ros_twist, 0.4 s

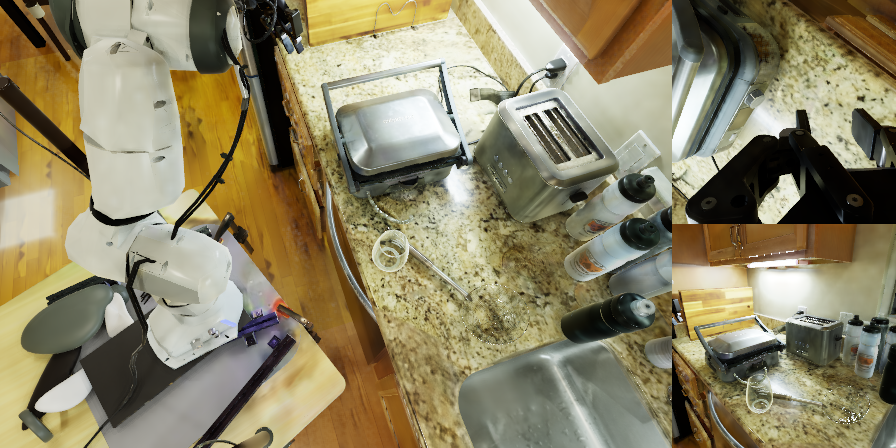R 533 364 201, 11 -46 -88, -16 87 -47, 34. Camera 90 -339 871, 27 33 -90, 77 -64 0

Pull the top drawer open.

twist: {linear: {x: -0.053, y: 0.105, z: -0.084}, angular: {x: -0.06, y: -0.02, z: 0.47}}
gripper: {position: 0.034}
